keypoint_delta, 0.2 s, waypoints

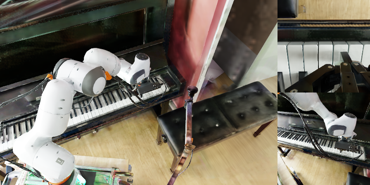R 16 1156 832, -2 100 -3, -91 -3 -41, 0. Camera 1173, 0 80 60, 100 0 0

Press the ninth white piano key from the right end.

R502511501505499506505500506
